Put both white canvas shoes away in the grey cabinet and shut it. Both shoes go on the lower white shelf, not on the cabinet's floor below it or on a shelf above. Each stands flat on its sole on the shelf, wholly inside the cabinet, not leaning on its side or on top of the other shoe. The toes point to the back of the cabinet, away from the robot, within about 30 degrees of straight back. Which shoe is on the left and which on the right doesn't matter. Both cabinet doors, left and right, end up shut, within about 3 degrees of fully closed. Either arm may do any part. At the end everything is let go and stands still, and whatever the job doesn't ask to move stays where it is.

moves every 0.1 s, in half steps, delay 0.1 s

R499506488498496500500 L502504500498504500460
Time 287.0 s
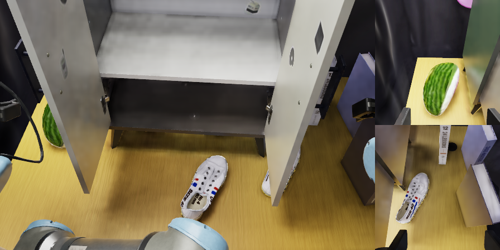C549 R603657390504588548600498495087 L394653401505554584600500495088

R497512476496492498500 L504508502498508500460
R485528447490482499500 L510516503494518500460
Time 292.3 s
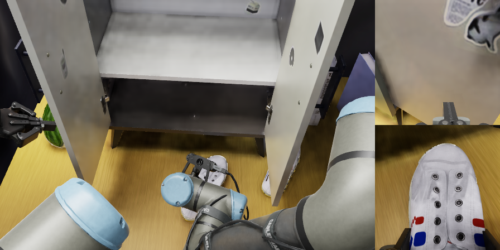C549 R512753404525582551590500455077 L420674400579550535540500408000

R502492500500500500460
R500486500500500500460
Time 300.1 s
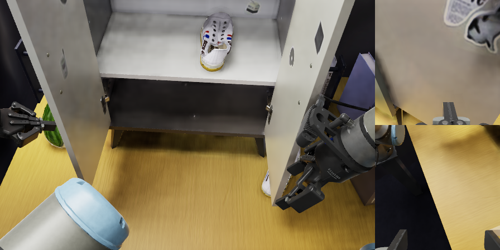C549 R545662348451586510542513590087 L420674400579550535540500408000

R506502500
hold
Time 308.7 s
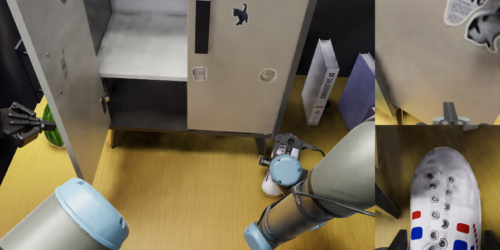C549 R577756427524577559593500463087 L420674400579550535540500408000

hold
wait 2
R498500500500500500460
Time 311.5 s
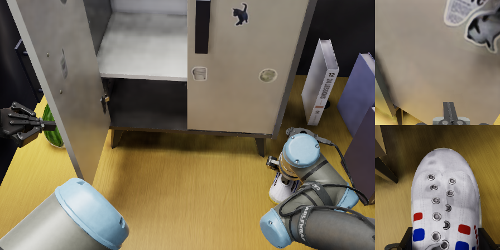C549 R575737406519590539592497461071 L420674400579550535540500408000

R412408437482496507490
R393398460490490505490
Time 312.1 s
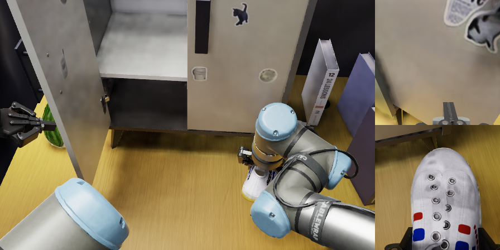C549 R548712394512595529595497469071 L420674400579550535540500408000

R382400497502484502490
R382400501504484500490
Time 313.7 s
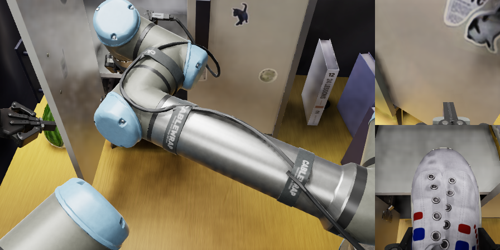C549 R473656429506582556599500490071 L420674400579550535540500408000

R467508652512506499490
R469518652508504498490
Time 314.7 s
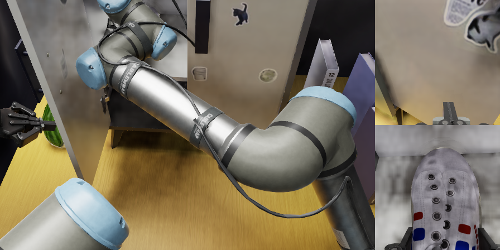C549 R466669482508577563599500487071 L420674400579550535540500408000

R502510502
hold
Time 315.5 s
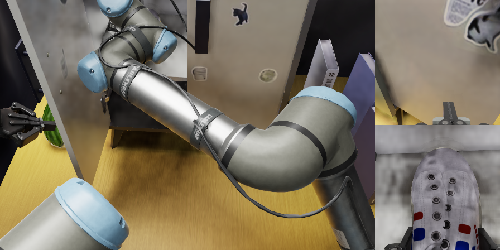C549 R467670482508577564599500487073 L420674400579550535540500408000

R500498498500500498513
R498484496
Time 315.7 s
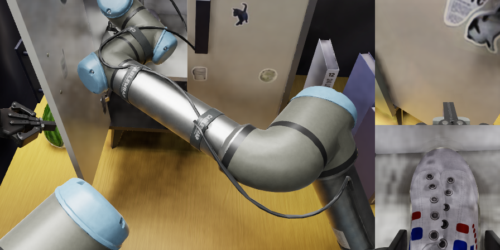C549 R467670482509577563599500487087 L420674400579550535540500408000

R496478494
R495446478
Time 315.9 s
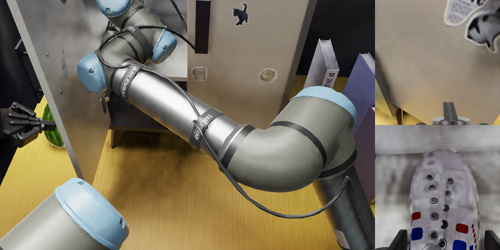C549 R467669482509577564599499487087 L420674400579550535540500408000

R494422466
R494402434500498502500
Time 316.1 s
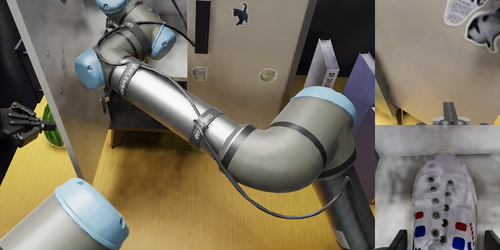C549 R466665480509577564599499487087 L420674400579550535540500408000

R494398410
R502418376500494500500
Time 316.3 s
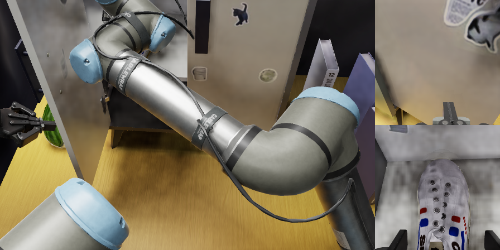C549 R466657474508577564599500487087 L420674400579550535540500408000

R512444361500492500500
R527474352500486500500
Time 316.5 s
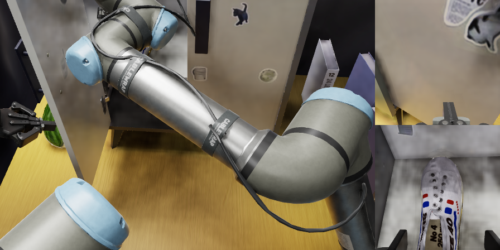C549 R466649459507577564600499490087 L420674400579550535540500408000

R537482355500484502500
R553496358500480500500
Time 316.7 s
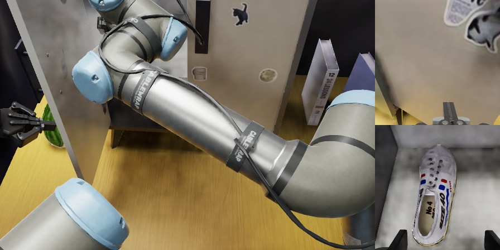C549 R468647450504577564600500493087 L420674400579550535540500408000

R562500362500478500500
R578502373500474500500
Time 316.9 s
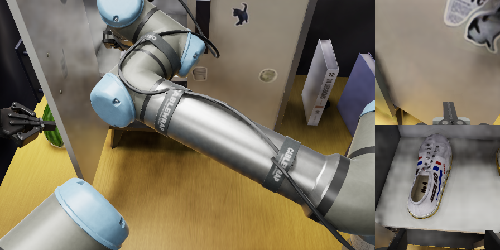C549 R473647437500577564600500500087 L420674400579550535540500408000

R591500380500474500500
R608504395500474500500
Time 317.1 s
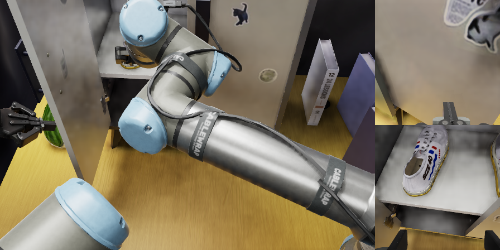C549 R481648425495577564600500508087 L420674400579550535540500408000

R614506401500474500500
R621510412500476500500
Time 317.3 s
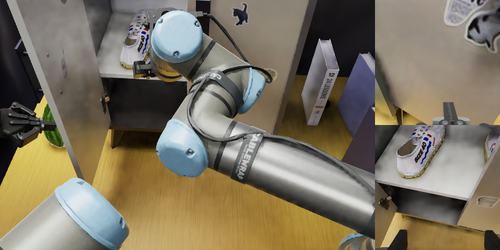C549 R491648416490577563599500516087 L420674400579550535540500408000

R621512416500478500500
R606518433500482500500
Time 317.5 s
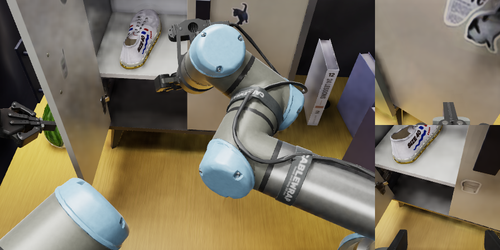C549 R502649408485577562597500523087 L420674400579550535540500408000

R591518444500484502500
R562514466500490500500
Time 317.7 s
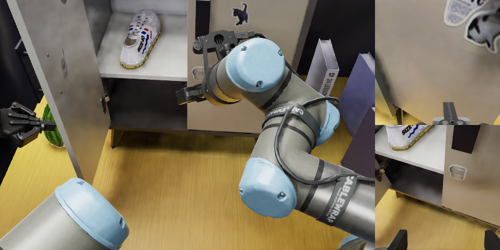C549 R511651402482577561596500529087 L420674400579550535540500408000

R545510475502494500500
R519504489
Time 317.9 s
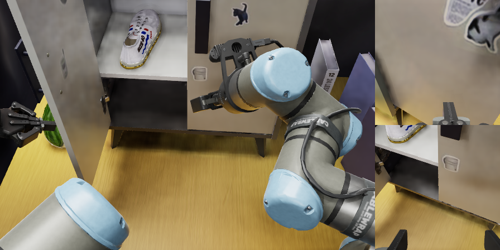C549 R517652399479577561595500532087 L420674400579550535540500408000

R510502495
hold
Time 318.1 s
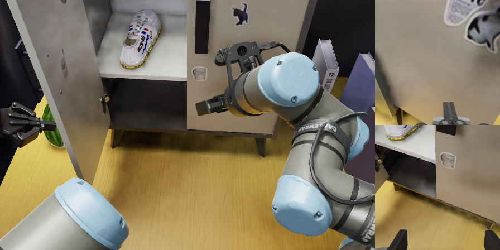C549 R519652398479577561595500532087 L420674400579550535540500408000

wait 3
L514498501
L526496500
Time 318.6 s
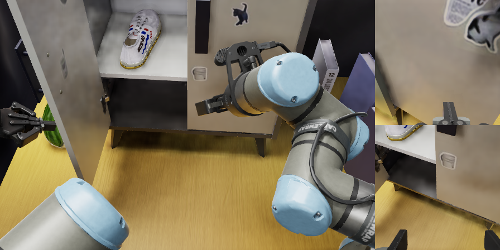C549 R518652398479576561595500533087 L420674400579550535540500408000

L546494499
L556492499
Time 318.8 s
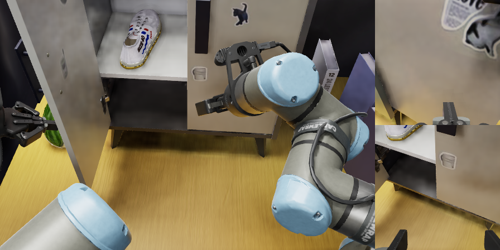C549 R519652398479576561595500532087 L423673400579550535540500408000

L562494496500496500500
L558496494500492500500
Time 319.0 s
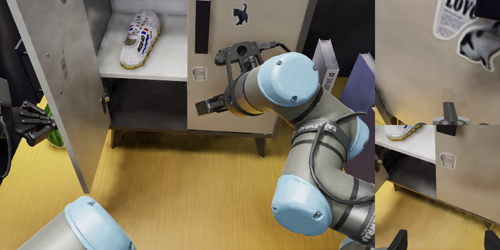C549 R519652398479576561595500532087 L428673400579550535540500408000

L562500494500486500500
L570500496500484500500
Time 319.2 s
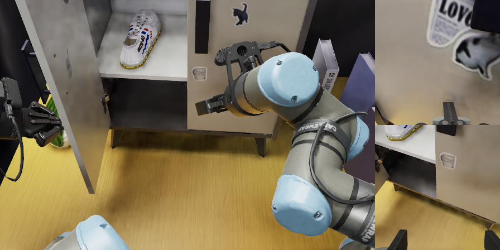C549 R519652398479576561595500532087 L433672400578550537543500410000

L570500500500484500500
L564500504500486500500
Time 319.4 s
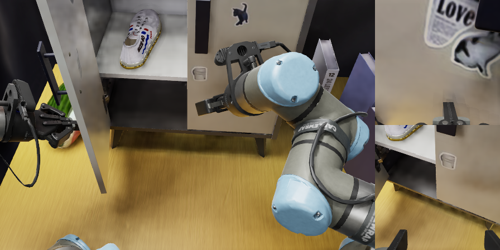C549 R519652398479576561595500532087 L439672399576550541548500412000

L555500509500486498500
L551500509500488498500
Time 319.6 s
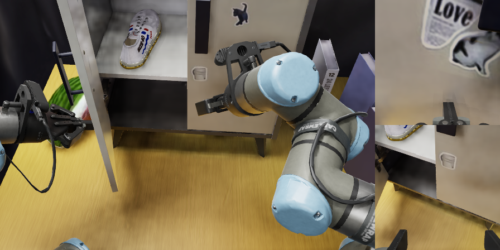C549 R519652398479576561595500532087 L445672400574550545551500414000

L543500509500488500500
L543500509500490500500
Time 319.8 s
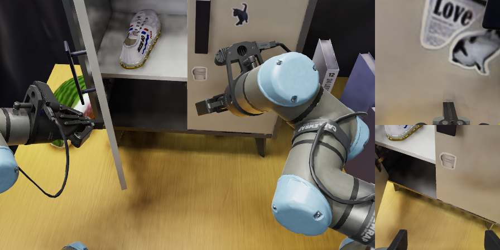C549 R519652398479576561595500532087 L449672401572550547555500416000

L539500512500490500500
L537500514500492500500
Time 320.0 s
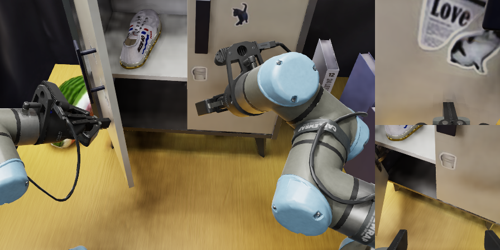C549 R519652398479576561595500532087 L453672402571550550558500418000

L535502516500490500500
L535504516500490500500
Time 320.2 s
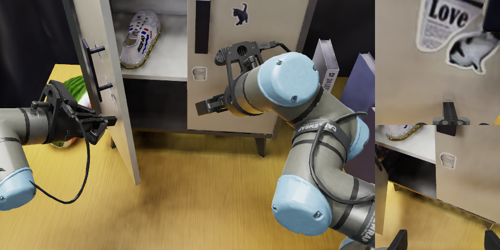C549 R519652398479576561595500532087 L456672403569550552560501420000

L537504518500490498500
L537502520498490500500
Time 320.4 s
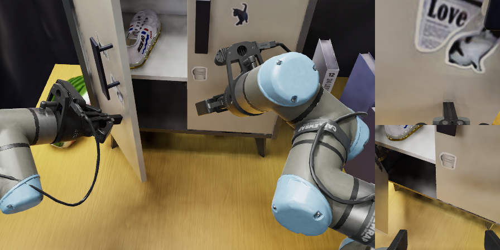C549 R519652398479576561595500532087 L460672405567550555563501422000

L540502526498488500500
L542502527498488500500
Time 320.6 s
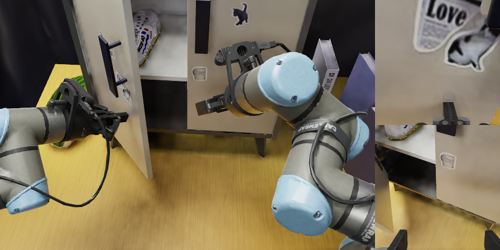C549 R519652398479576561595500532087 L463672407566550556565500424000

L548500539500486498500
L553500545500484500500
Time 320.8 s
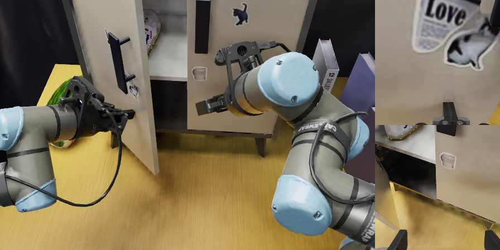C549 R519652398479576561595500532087 L467673409563550559568500427000

L558498561500478500500
L558498571500476500500
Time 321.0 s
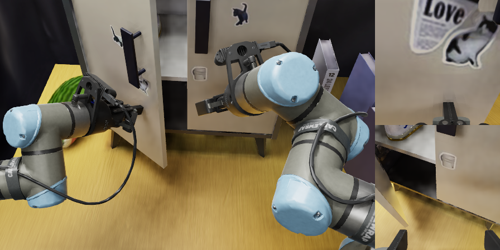C549 R519652398479576561595500532087 L472673414560550562572500431000

L555500583500474498500
L550500589500476500500
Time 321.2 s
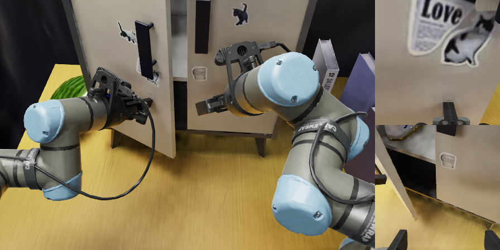C549 R519652398479576561595500532087 L477672421555550567577500437000

L537500580500478500500
L526498569500482500500
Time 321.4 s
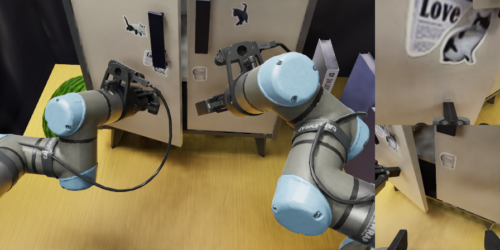C549 R519652398479576561595500532087 L481673429550550571582500443000

L515498545500488500500
L510498535500492500500
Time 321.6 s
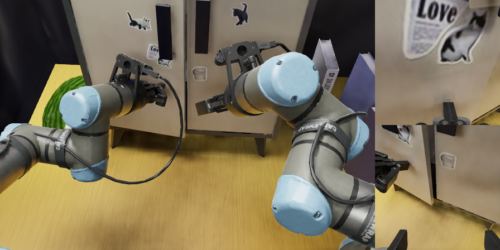C549 R519652398479576561595500532087 L483673434546550573585500447000

L505500516
L500500508
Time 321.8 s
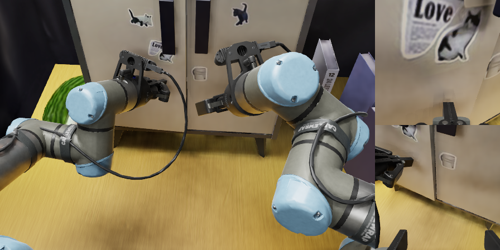C549 R519652398479576561595500532087 L484673437544550574586500449000

hold
hold
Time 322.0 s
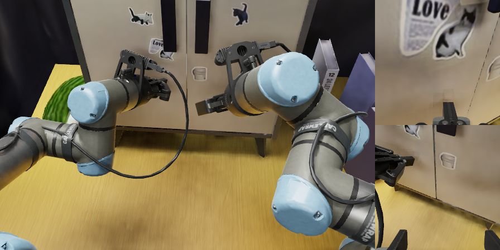C549 R519652398479576561595500532087 L484673437544550574586500449000

hold
L494492492500500500540
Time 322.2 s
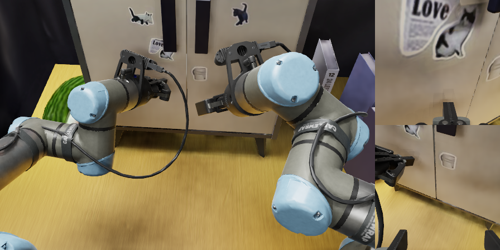C549 R519652398479576561595500532087 L484673437544550574586500449000

L487484485500500500540
L474468464500500500540
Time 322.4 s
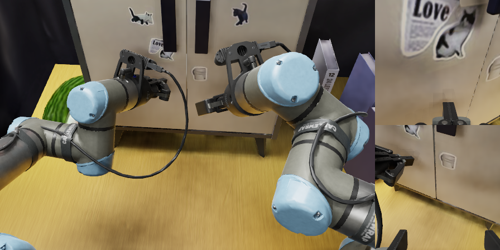C549 R519652398479576561595500532087 L484672437544550574586500449007

L465460446500500500540
L460454432500500500540
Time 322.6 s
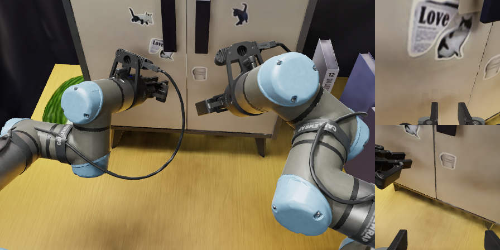C549 R519652398479576561595500532087 L481669433544550574586500449033

L462458430500500500540
L471468446500500500535
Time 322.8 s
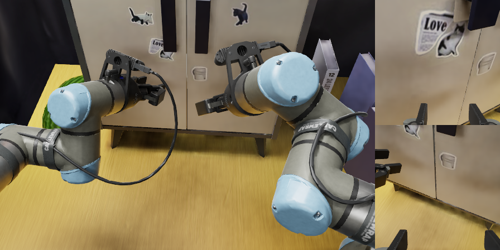C549 R519652398479576561595500532087 L478665427544550574586500449059

L480480461500500500522
L491494483500500500510
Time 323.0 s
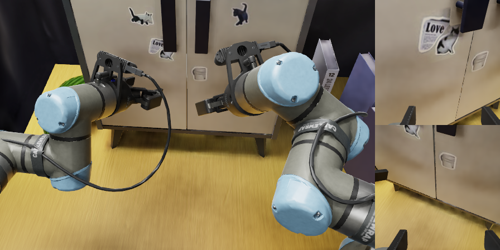C549 R519652398479576561595500532087 L475662422544550574586500449082

L496498492
hold
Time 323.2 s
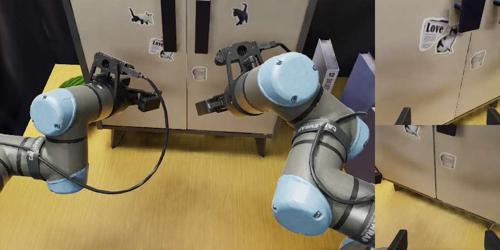C549 R519652398479576561595500532087 L474661421544550575586500449087

hold
hold
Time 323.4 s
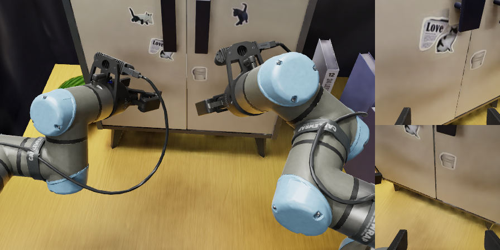C549 R519652398479576561595500532087 L474661421544550574586500449087

hold
hold
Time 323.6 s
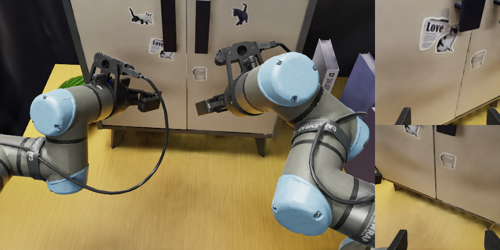C549 R519652398479576561595500532087 L474661421544550575586500449087

hold
hold
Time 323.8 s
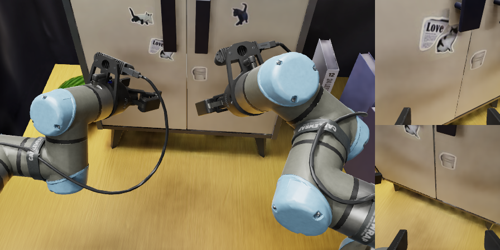C549 R519652398479576561595500532087 L474661421544550575586500449087

hold
hold
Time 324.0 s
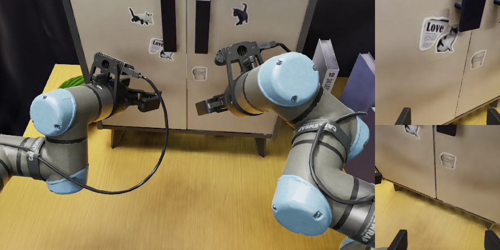C549 R519652398479576561595500532087 L474661421544550574586500449087

hold
hold
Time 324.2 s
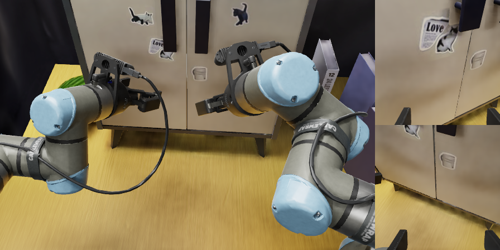C549 R519652398479576561595500532087 L474661421544550574586500449087

hold
hold
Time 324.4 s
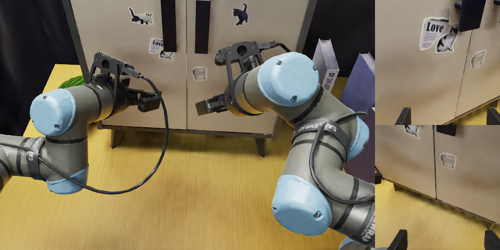C549 R519652398479576561595500532087 L474661421544550574586500449087

done
